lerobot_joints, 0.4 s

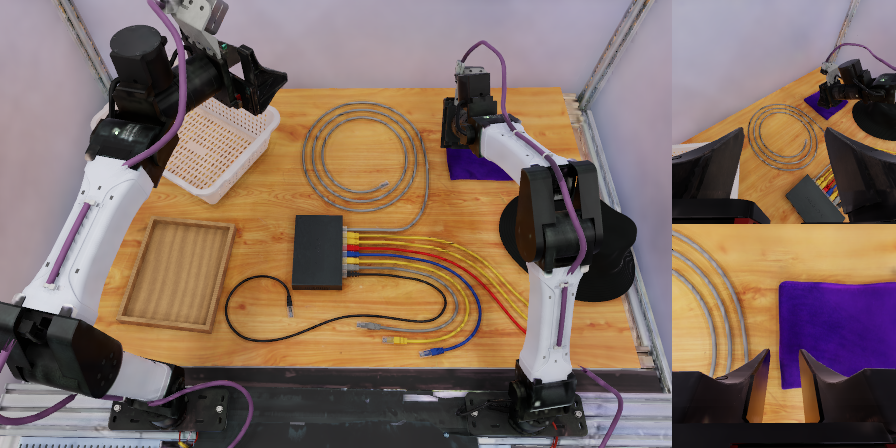R joints 9 126 95 -14 7 7, 563 -232 71, 72 -1 -70, -2 -100 0, 30. L joints -12 82 86 -9 28 -3, 417 134 413, 76 -65 -8, -64 -76 9, 84. Camera -165 8 958, 50 1 -87, 1 -100 -1
{"right_j1.pos": 9.1, "right_j2.pos": 125.8, "right_j3.pos": 95.3, "right_j4.pos": -13.6, "right_j5.pos": 7.4, "right_j6.pos": 6.8, "right_grip.pos": 35, "left_j1.pos": -12.0, "left_j2.pos": 81.7, "left_j3.pos": 86.4, "left_j4.pos": -9.3, "left_j5.pos": 28.4, "left_j6.pos": -2.5, "left_grip.pos": 99}

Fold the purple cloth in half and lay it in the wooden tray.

{"right_j1.pos": 9.2, "right_j2.pos": 127.9, "right_j3.pos": 92.7, "right_j4.pos": -9.3, "right_j5.pos": 7.7, "right_j6.pos": 7.2, "right_grip.pos": 36, "left_j1.pos": -12.0, "left_j2.pos": 81.7, "left_j3.pos": 86.4, "left_j4.pos": -9.3, "left_j5.pos": 28.4, "left_j6.pos": -2.5, "left_grip.pos": 99}
